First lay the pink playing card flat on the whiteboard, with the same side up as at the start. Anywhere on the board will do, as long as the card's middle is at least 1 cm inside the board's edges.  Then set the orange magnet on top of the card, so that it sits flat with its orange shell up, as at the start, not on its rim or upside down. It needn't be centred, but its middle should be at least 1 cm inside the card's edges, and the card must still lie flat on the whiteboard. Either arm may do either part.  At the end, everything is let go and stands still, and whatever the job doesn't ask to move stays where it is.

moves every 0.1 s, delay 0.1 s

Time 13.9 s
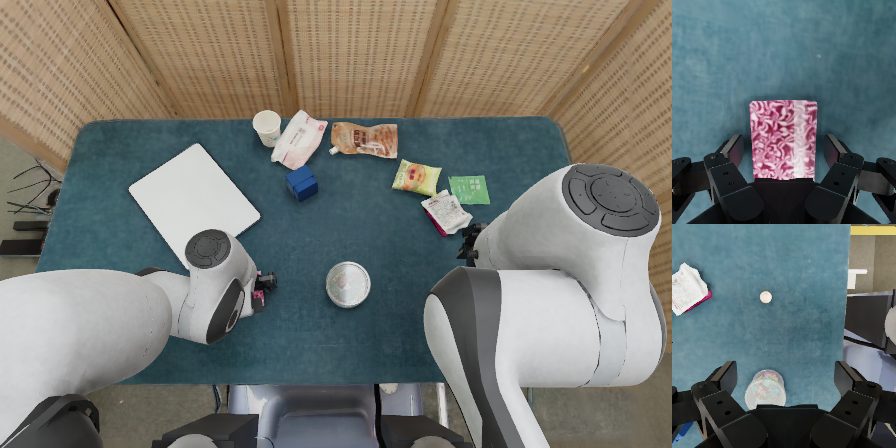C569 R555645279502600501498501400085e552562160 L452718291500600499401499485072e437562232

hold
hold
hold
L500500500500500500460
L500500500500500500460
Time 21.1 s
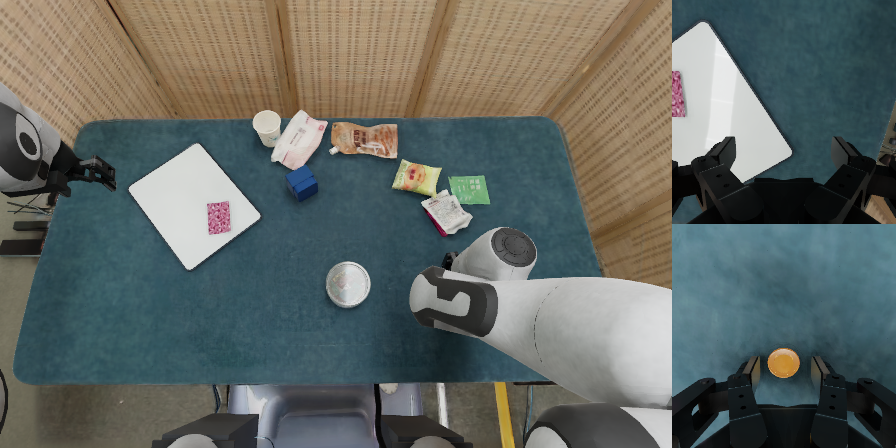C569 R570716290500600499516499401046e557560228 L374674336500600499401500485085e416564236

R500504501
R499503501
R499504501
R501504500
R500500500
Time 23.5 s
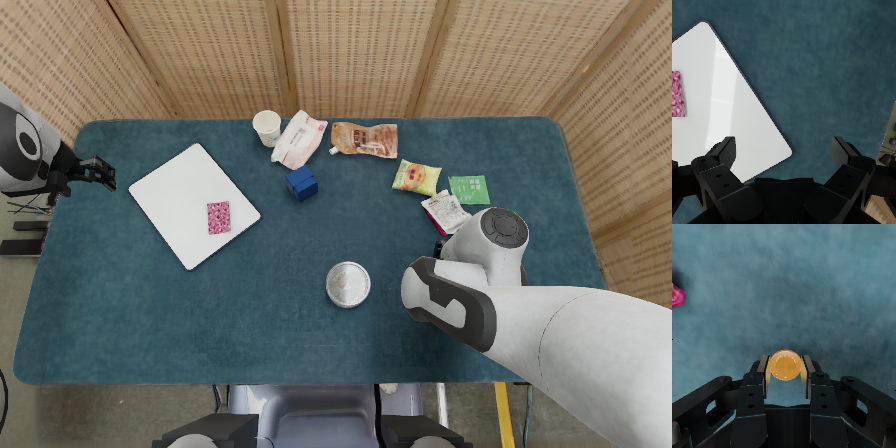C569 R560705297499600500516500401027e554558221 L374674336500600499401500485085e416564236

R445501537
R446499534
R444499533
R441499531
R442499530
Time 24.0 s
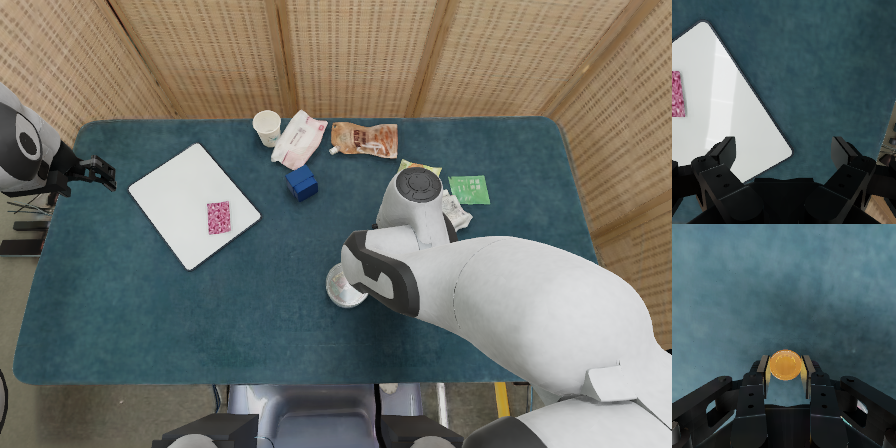C569 R530706314499600500516500401027e546563232 L374674336500600499401500485085e416564236

R442499528
R440498527
R439499525
R438499523
R438499521
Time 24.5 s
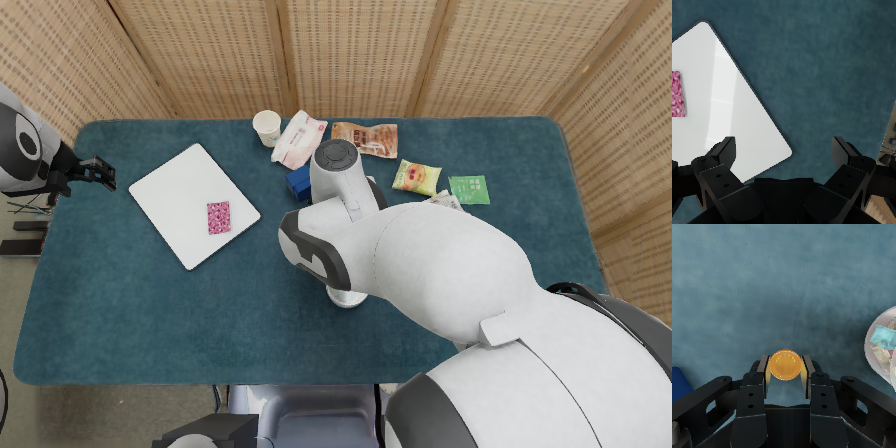C569 R499706327499600500516500401027e535571242 L374674336500600499401500485085e416564236

R438499519
R437499517
R437498516
R436498513
R435498512
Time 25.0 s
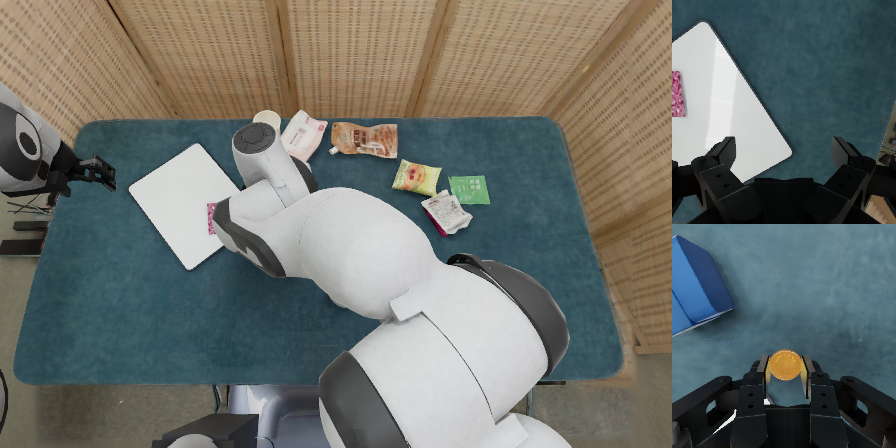C569 R466706334499600500516500401027e522582250 L374674336500600499401500485085e416564236

R435499510
R435499509
R446504506
R456509505
R474514505
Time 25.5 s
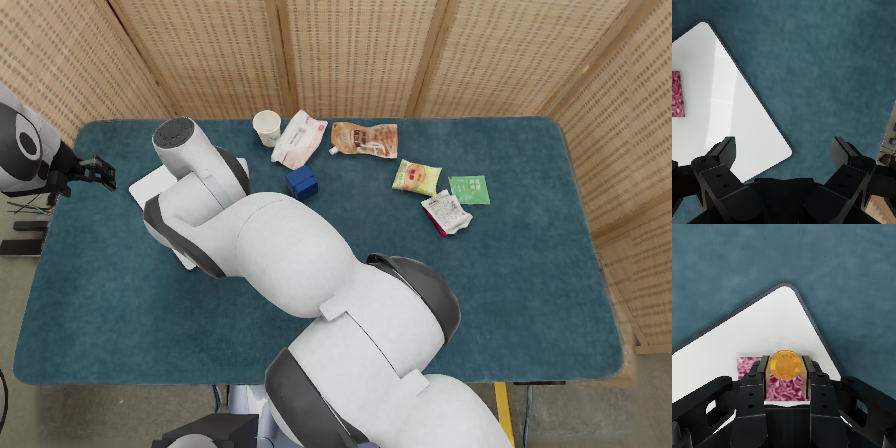C569 R435708337500600499517499401027e509599254 L374674336500600499401500485085e416564236

R484514504
R493510502
R496507502
R497503502
R498502502
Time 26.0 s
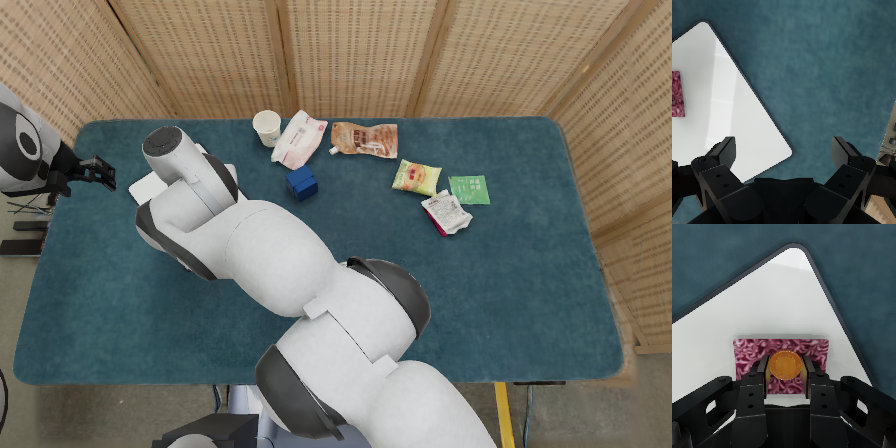C569 R429714338500600499516499401027e504608255 L374674336500600499401500485085e416564236

R498501502
R498501502
R498501502
hold
hold
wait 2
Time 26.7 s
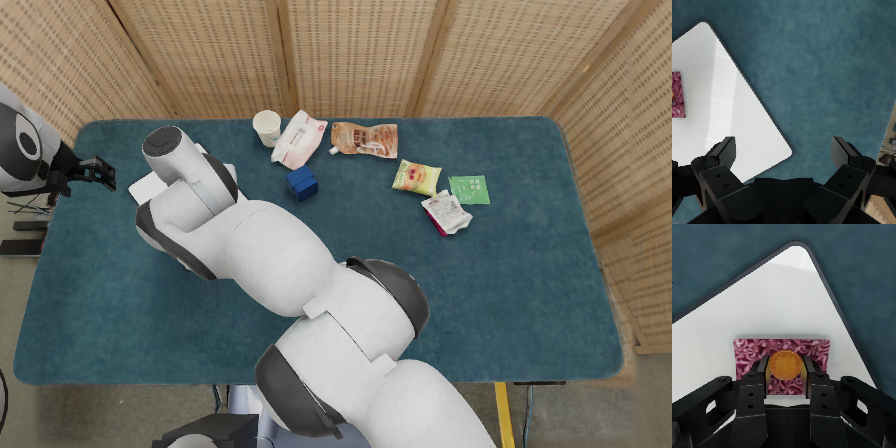C569 R429715338500600499516499401027e504609256 L374674336500600499401500485085e416564236

R499500501501501500540
R499499501501501500540
R500493501501500500540
R500486500500500500540
R501472500500500500539
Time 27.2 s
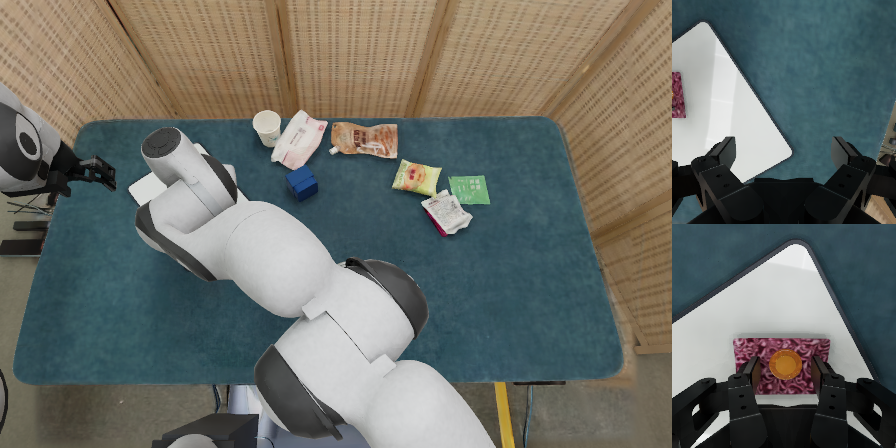C569 R429714338500600500516500401050e504608255 L374674336500600499401500485085e416564236

R502464499499500500531
R506455499499500500522
R509452499499500500513
R514458499
R517466498
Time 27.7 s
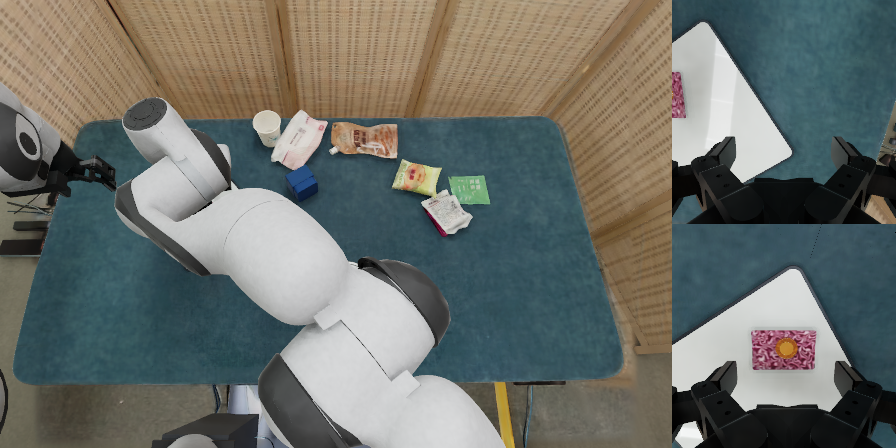C569 R431694339500600500516500401085e508598253 L374674336500600499401500485085e416564236

R517483499
R515492499
R507497499
R501498499
R498497499
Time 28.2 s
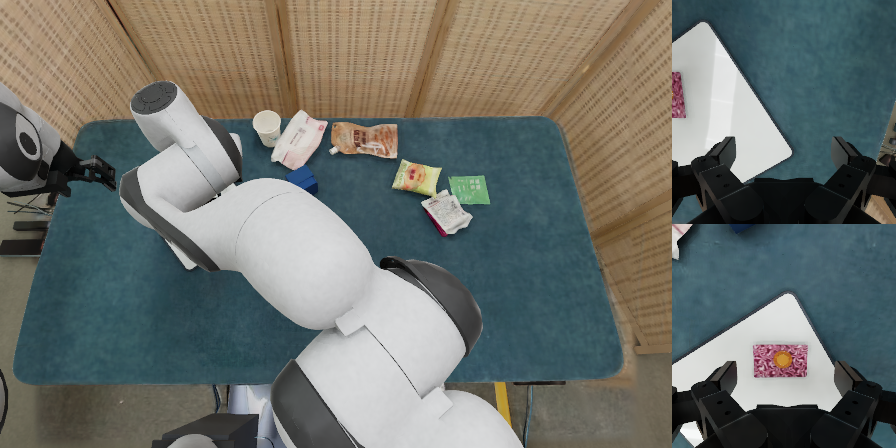C569 R438688339500600500516500401085e512591251 L374674336500600499401500485085e416564236

R499497499
R500497500
R500497500
R500498499
hold
hold
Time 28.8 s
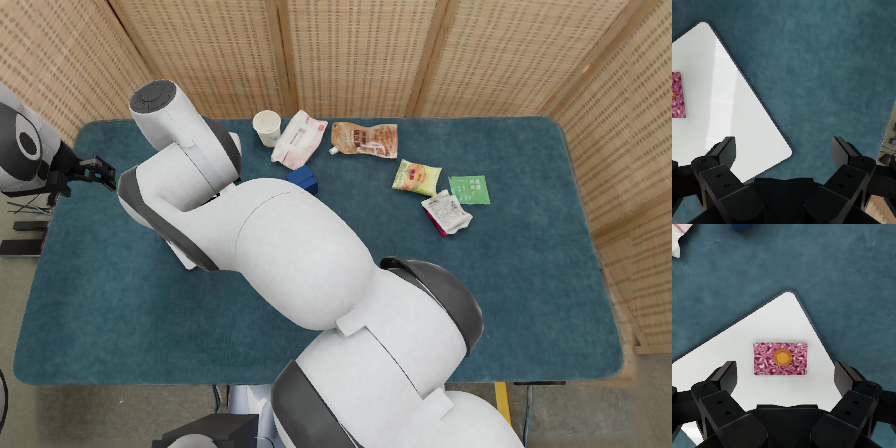C569 R437687339500600500516500401085e512591251 L374674336500600499401500485085e416564236

hold
hold
hold
hold
hold
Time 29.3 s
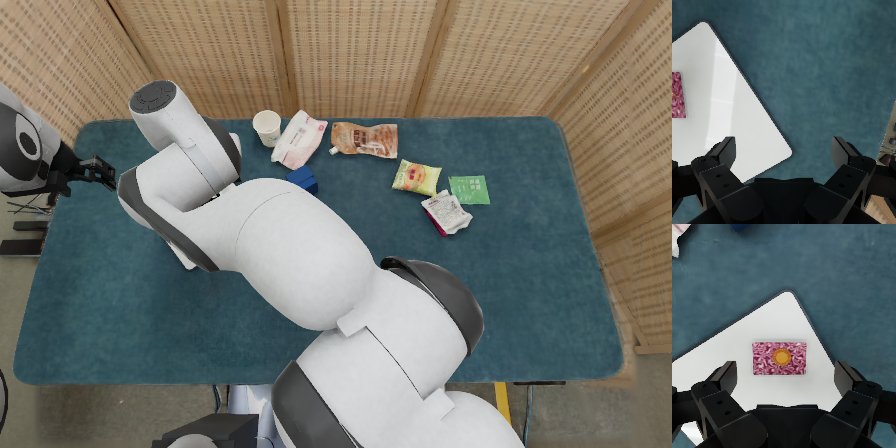C569 R438687338500600500516500401085e512591251 L374674336500600499401500485085e416564236

hold
hold
hold
hold
hold
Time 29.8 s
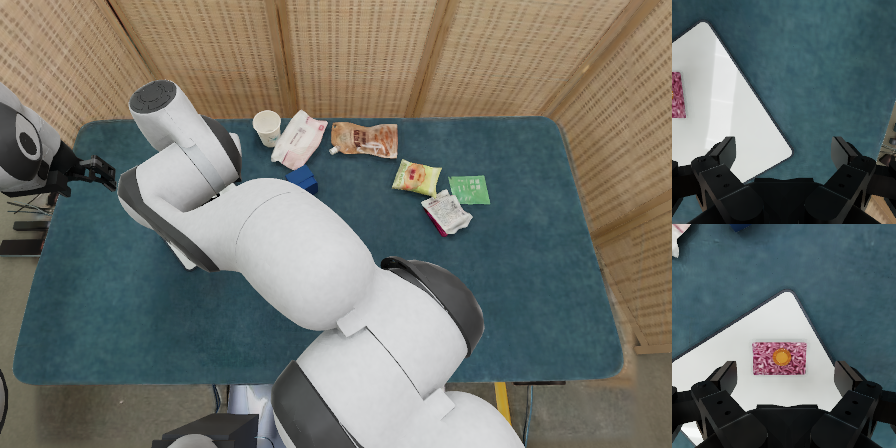C569 R438687338500600500516500401085e512591250 L374674336500600499401500485085e416564236

hold
hold
hold
hold
hold
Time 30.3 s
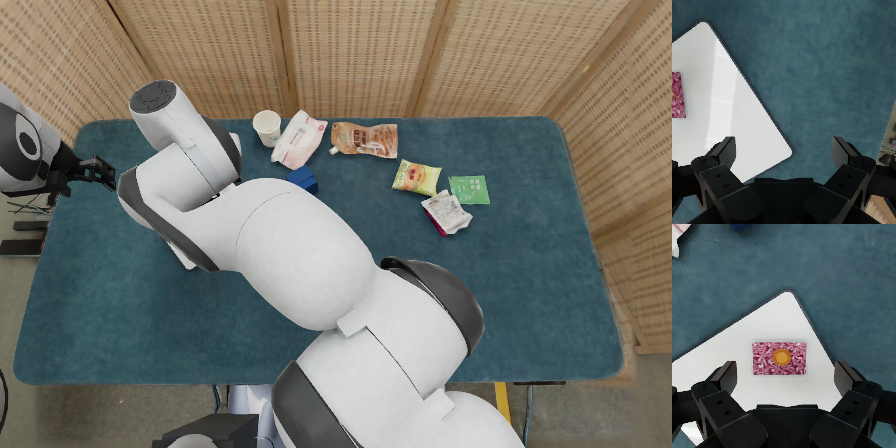C569 R438687338500600500516500401085e512591250 L374674336500600499401500485085e416564236

done
